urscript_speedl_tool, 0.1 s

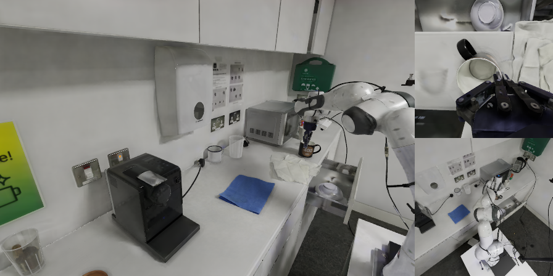R 624 505 1164, -1 100 0, -63 -1 -78, 5. Camera 590, 0 36 93, 100 0 0

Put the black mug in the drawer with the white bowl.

speedl(in_tool([0.003, -0.005, 0.004, 0.00, 0.00, 0.02]), a=5)
rq_move(254)
